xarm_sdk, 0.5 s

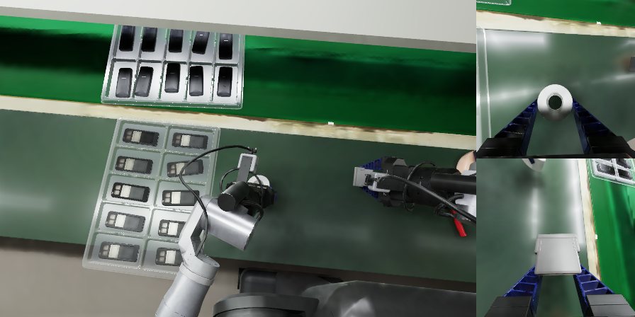R 322 -77 87, 23 52 -82, 96 -1 27, 50. L 274 206 59, 46 -28 -84, -13 -96 25, 63. Camera 126 251 876, 26 2 -96, 9 -100 0
right.set_servo_cartesian([321.6, -76.7, 86.9, 162.1, -30.3, 98.9])
right.set_gripper_position(411)
left.set_servo_cartesian([274.5, 206.1, 59.0, 163.6, -28.8, 0.5])
left.set_gripper_position(521)

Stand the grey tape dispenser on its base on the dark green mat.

right.set_servo_cartesian([328.7, -55.2, 90.7, 159.2, -14.4, 116.0])
right.set_gripper_position(71)
left.set_servo_cartesian([297.9, 203.8, 67.0, 159.9, -16.5, 18.6])
left.set_gripper_position(183)
